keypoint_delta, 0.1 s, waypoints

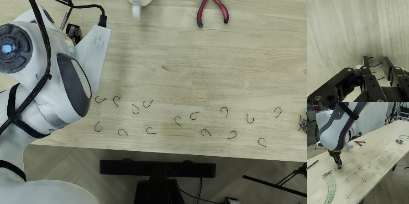R -209 735 13, 0 100 -1, -26 -1 -97, 28. Camera 751, -2 99 -15, 100 2 0

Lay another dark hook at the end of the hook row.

R500501500492499473506499527
